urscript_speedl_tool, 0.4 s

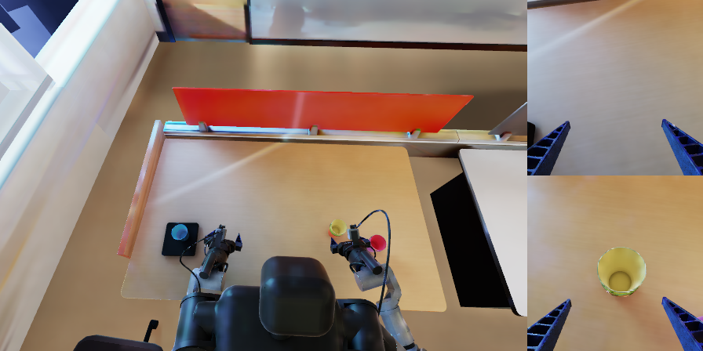R 364 1173 278, -12 69 72, 99 0 16, 103. L -168 1189 302, 15 57 81, 98 2 -20, 103. Camera 1337, 0 89 45, 100 0 0

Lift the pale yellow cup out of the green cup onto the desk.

speedl(in_tool([0.004, 0.014, 0.006, 0.02, -0.03, 0.01]), a=5) # right
rq_move(0) # right
speedl(in_tool([0.000, 0.000, 0.000, 0.00, 0.00, 0.00]), a=5) # left
rq_move(0) # left
